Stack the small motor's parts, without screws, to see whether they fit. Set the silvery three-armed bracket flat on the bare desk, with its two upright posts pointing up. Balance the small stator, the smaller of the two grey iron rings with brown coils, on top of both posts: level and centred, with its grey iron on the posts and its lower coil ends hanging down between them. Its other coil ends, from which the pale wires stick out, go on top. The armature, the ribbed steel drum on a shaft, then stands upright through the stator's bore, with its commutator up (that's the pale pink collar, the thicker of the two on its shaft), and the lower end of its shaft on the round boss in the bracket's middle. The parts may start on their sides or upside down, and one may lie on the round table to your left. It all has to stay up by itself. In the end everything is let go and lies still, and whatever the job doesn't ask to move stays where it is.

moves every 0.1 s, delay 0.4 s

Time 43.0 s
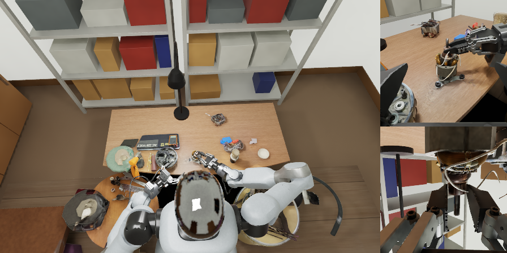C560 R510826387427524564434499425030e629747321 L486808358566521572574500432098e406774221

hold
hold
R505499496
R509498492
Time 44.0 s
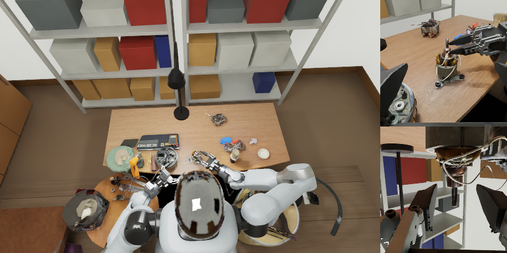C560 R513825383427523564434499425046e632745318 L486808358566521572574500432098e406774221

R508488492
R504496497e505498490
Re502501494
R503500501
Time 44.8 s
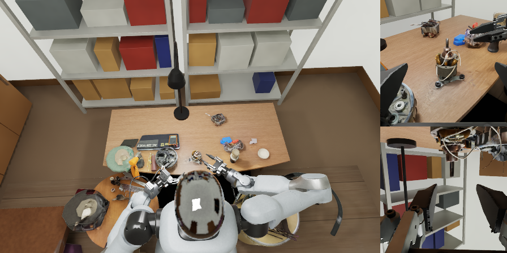C560 R521817375427523564434498425046e641739305 L486808358566521572574500432098e406774221

hold
hold
hold
hold
hold
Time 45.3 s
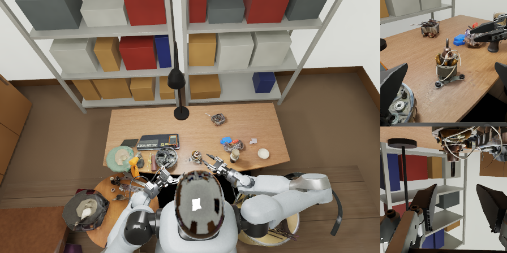C560 R522817375427524564434498425046e641739305 L486808358566521572574500432098e406774221

hold
hold
hold
hold
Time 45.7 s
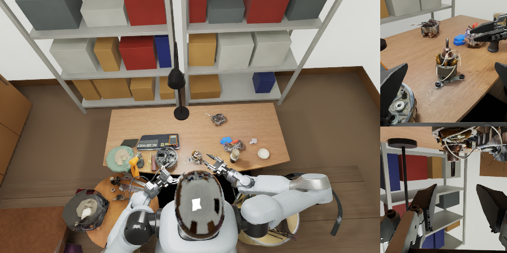C560 R522817376427524564434499425046e641739305 L486808358566521572574500432098e406774221

hold
hold
hold
hold
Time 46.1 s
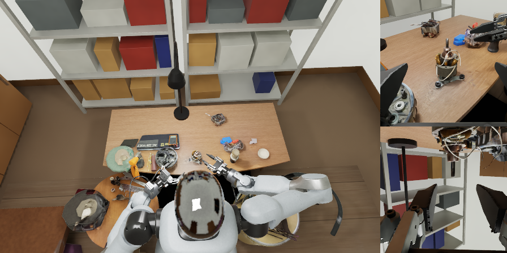C560 R522817375427524564434499425046e641739305 L486808358566521572574500432098e406774221

done
